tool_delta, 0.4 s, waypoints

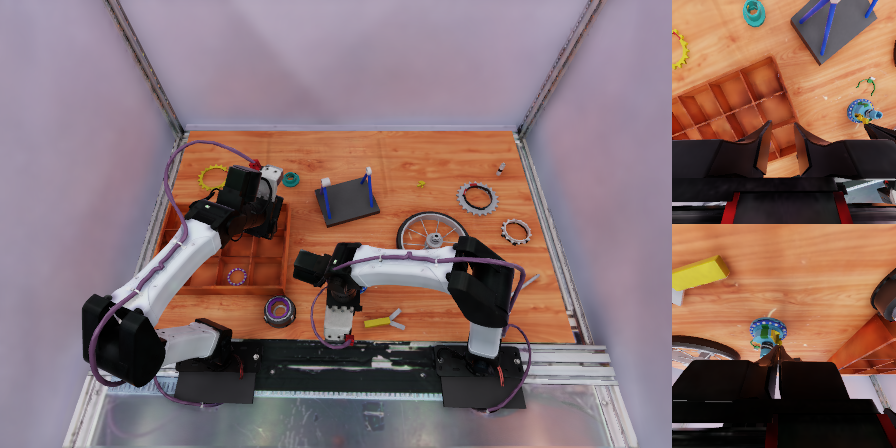R 7 876 349, 2 99 13, -100 1 6, 3. L -180 785 468, 23 78 58, 93 0 -37, 37. Camera 936, -2 86 51, 100 2 0

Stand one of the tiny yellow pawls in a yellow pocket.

R504492508499501488497 L500500500500500500499
